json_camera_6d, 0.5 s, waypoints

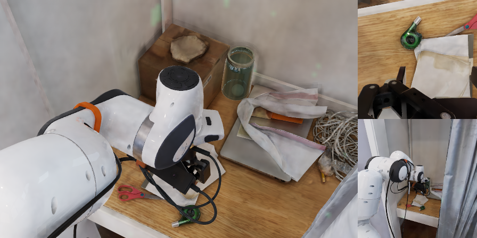R 3 130 950, 1 59 81, -81 -47 35, 88. Camera 1023, 0 -59 -80
{"arm": {"position": [0.003, 0.130, 0.950], "rotation": [-0.583, 0.660, -0.474, -0.812, -0.465, 0.351], "gripper": 0.088}}

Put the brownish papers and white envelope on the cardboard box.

{"arm": {"position": [0.047, 0.114, 1.011], "rotation": [-0.539, 0.679, -0.499, -0.842, -0.431, 0.323], "gripper": 0.088}}
